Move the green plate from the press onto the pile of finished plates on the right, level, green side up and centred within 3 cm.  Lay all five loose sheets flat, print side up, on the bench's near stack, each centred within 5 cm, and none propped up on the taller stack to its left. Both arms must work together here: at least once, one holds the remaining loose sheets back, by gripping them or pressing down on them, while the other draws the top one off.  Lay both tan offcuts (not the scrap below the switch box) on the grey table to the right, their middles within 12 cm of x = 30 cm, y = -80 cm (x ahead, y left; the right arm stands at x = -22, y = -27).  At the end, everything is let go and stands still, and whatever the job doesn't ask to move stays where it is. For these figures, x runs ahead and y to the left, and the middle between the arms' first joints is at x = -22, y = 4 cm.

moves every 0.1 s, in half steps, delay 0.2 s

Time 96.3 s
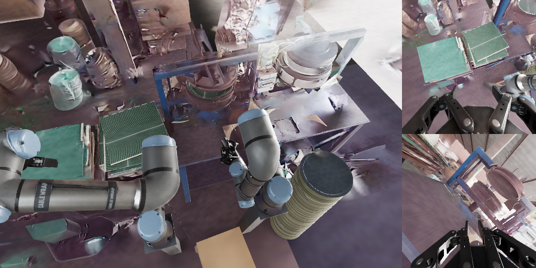C558 R534800425465511593558425531029 L355691334502595531600499495088

hold
hold
hold
hold
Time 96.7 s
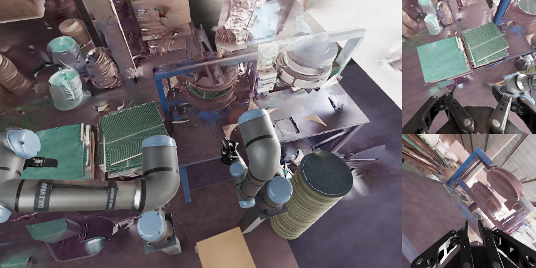C558 R534800425465511593558425531029 L355691334502595531600499495088

R497504504
R493512509494502501500
R485524520485502504500
R479538533475504508500
R475552549464508513500
R477562565453510518500
R482566582444514524500
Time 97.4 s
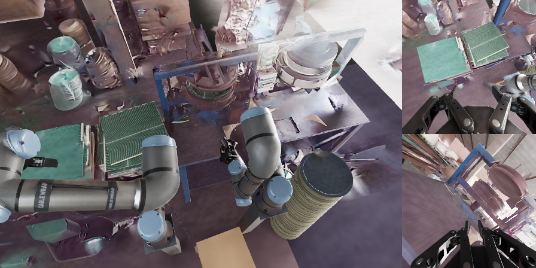C558 R532804429466518592561430537029 L355691334502595531600499495088

R492566598437520529500
R509560608430524537500
R526550615426530540500
R544538613425532546500
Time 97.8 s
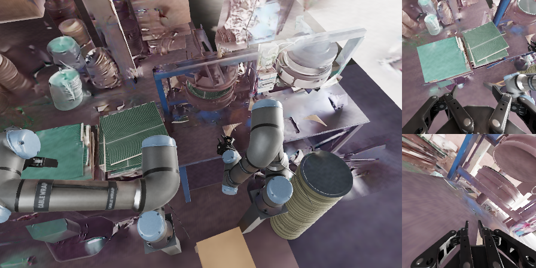C558 R530811438468535588569445547029 L355691334502595531600499495088

R559522607426536548500
R569508597433536547500
R571496581439534544500
R566490564450530539500
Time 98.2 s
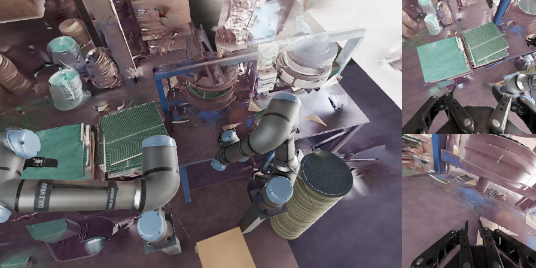C558 R536816452471557577585478548029 L355691334502595531600499495088

R552488546464522529500
R536490529477514521500
R522492517486508512500
R511494510493504507500
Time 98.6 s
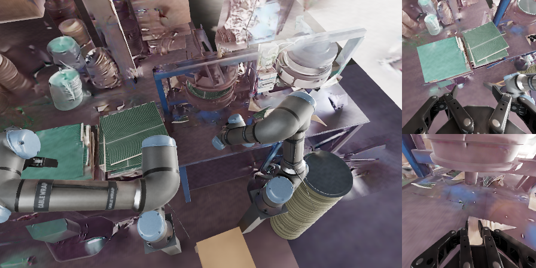C558 R543815459471566569591497541029 L355691334502595531600499495088

R505496507
R501498504
hold
hold
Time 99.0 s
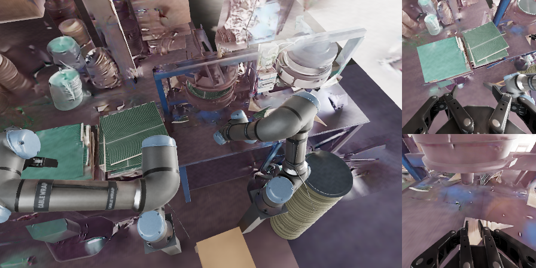C558 R544815459470567568592500540029 L355691334502595531600499495088

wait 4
R500504502
R499508504
R497512508
R499512506
R499514506
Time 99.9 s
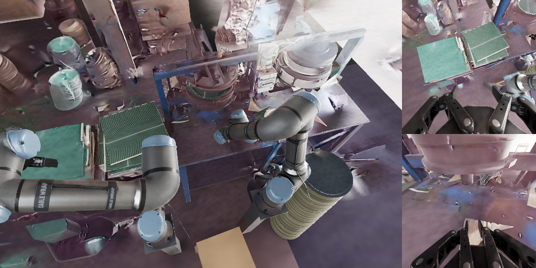C558 R544815460470567568592500540029 L355691334502595531600499495088

R499512506
R499512506
R499512506
R499512506
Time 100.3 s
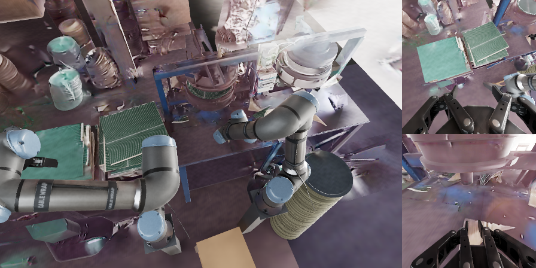C558 R544816461470567568592500540029 L355691334502595531600499495088

R499512506
R499510504
R499510504
R499508504
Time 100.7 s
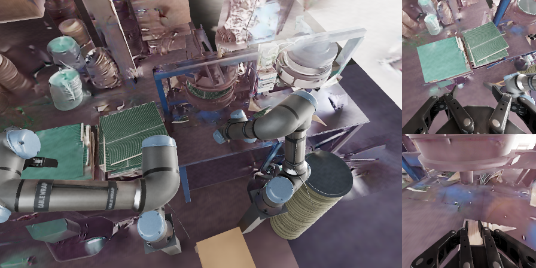C558 R544817462470567568592500540029 L355691334502595531600499495088

R499508504
R499510504
R499510504
R499510504
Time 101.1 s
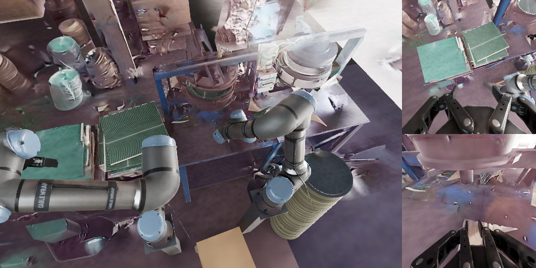C558 R543818462470567568592500540029 L355691334502595531600499495088

R500508502
R500508502
R500508500
R500510500
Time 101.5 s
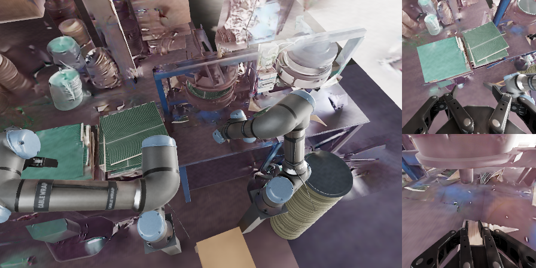C558 R543819463470567568592500540029 L355691334502595531600499495088

R500508500
R500506500
R500506500
R500504500
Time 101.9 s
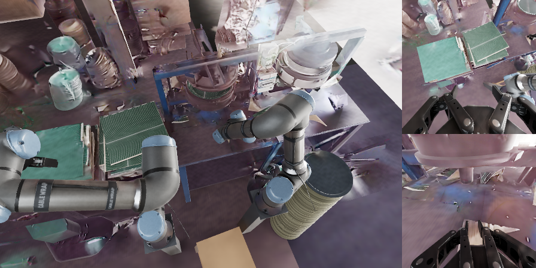C558 R543819463470567568592500540029 L355691334502595531600499495088

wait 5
R500502498
R500504498
hold
hold
R502504498
R502504498
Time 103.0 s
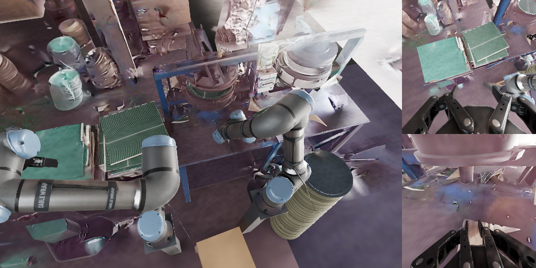C558 R543820463470567568592500540029 L355691334502595531600499495088

R503502496
R503502496
R503502496
R503502496
R503502496
R503502496
R503502496
R503502496
R503502496
R503500494
R503500490
R502500484500502498500
R503500476
R503500468500504500500
R503500464
R504502460498504500500
R504500458498504500500
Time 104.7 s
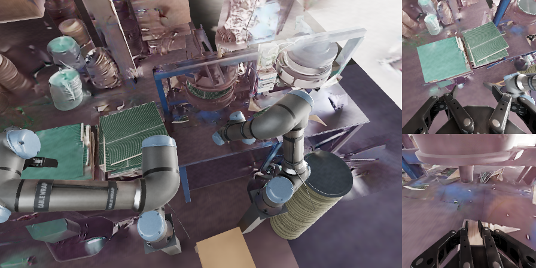C558 R543820460471566569592500539029 L355691334502595531600499495088

R504502456498506500500
R505500454
R505500454
R503502454500504500500
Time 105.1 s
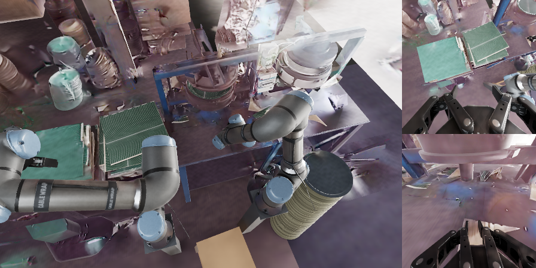C558 R543820456472567569593500537029 L355691334502595531600499495088

R503502454500504500500
R503502454500506500500
R505502454
R505502454
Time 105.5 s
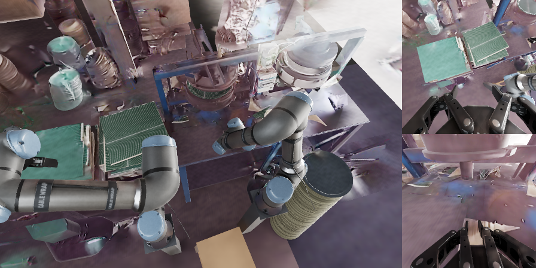C558 R543820451474566570594500535029 L355691334502595531600499495088

R505502454498504498500
R500500500500500500500
hold
R501498508
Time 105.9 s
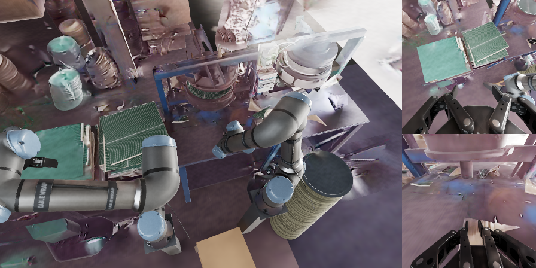C558 R543820448475566570594500534029 L355691334502595531600499495088

R501488506
R499486504
R500488500
R500488500
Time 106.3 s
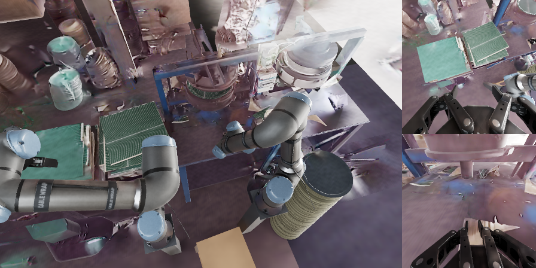C558 R543820449474566570594500534029 L355691334502595531600499495088

R498490500
R498492502
R498494502
R498494502
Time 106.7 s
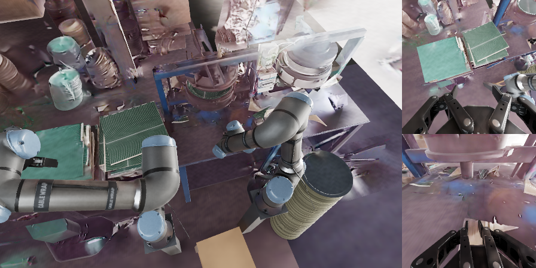C558 R544819449474566570594500534029 L355691334502595531600499495088

hold
hold
hold
hold
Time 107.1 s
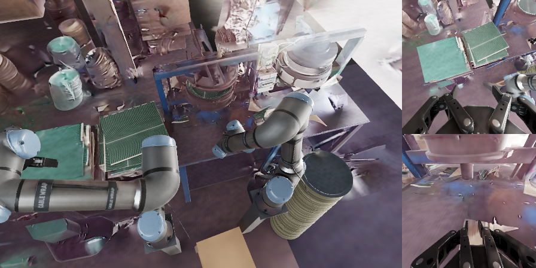C558 R543818449474566570594500534029 L355691334502595531600499495088

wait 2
R502506500
R502510500
R502512500
R502516498
R502514498
R503514496
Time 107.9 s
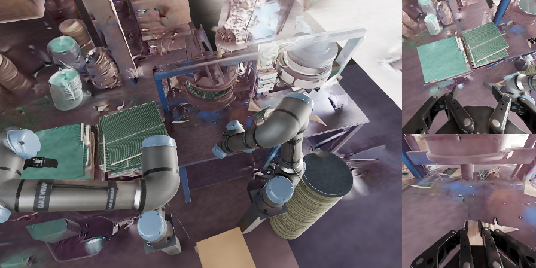C558 R543818449474566571594501534029 L355691334502595531600499495088

R503510494
R503508492
R504506486
R503506482498502500500
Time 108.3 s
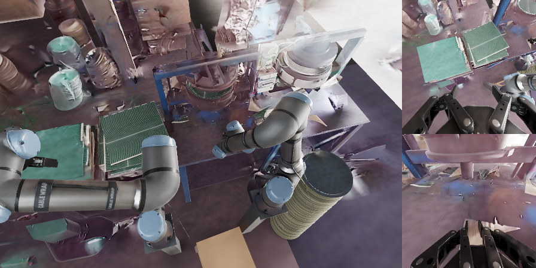C558 R543819449474566571594501534029 L355691334502595531600499495088

R503506478
R504504474500504500500
R504502472
R504502470
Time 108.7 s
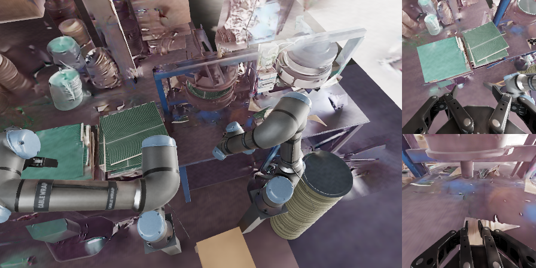C558 R543820447474566571594501534029 L355691334502595531600499495088

R502502470498504498500
R502502470
R502502470
R504502470
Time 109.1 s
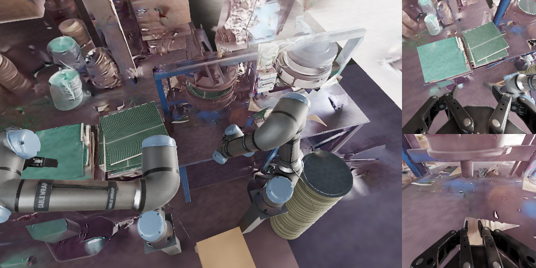C558 R543820444476566571595500532029 L355691334502595531600499495088

R504502470500504500500
R504502470
R504502470
R504502470
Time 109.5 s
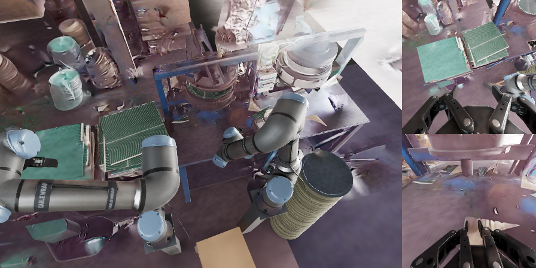C558 R543820440477566571595500531029 L355691334502595531600499495088

R502502470498502500500
R502502470
R504502470498504498500
R504502470
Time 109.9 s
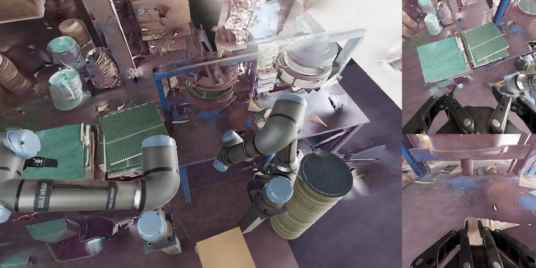C558 R543820437477566571595501530029 L355691334502595531600499495088

R504502472
R504502472
R503502478
R503502478498502500500
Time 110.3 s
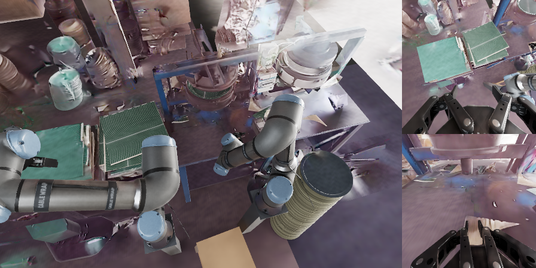C558 R544820434479566572596500528029 L355691334502595531600499495088

R503502480
R503502480
R503502482500502500500
R503502482
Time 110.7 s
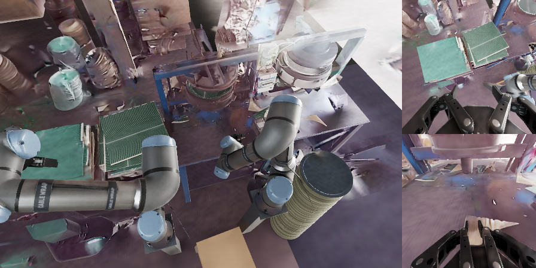C558 R544820431479567572596500528029 L355691334502595531600499495088

R503502482
R504502484500502500500
R504502486
R504504486
